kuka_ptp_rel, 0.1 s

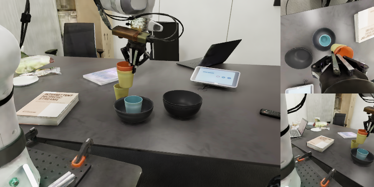R joints -15 9 0 -125 12 134 -17, 539 -106 207, 4 17 -99, 10 98 17, 6. Camera -239 -417 459, 86 31 -40, 34 -94 0

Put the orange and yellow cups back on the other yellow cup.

PTP_REL {A1 1.45, A2 2.69, A3 0.33, A4 3.80, A5 -0.49, A6 -1.00, A7 2.19}
GRIP(0.3)
